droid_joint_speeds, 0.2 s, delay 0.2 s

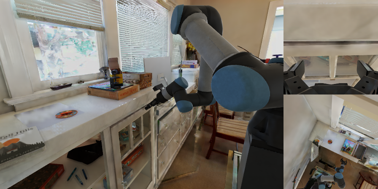R joints -226 -33 122 -218 -57 -33, 592 -222 -75, 76 0 -65, 0 -100 0, 85. Camera 134 534 270, 54 -79 -28, -83 -56 -4

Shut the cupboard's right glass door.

done
